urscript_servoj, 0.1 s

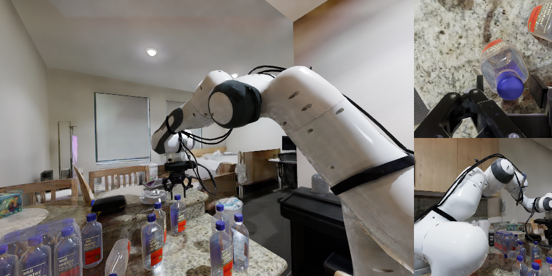R joints 22 34 -33 -88 19 116 16, 686 -50 174, -3 -1 -100, 49 87 -2, 56. Camera 26 404 455, 71 -71 0, -71 -71 -3
servoj([0.3922, 0.6001, -0.5813, -1.5363, 0.3389, 2.0167, 0.2768])
rq_move(91)

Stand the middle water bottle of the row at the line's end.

servoj([0.3898, 0.5936, -0.5727, -1.5616, 0.3534, 2.0630, 0.2508])
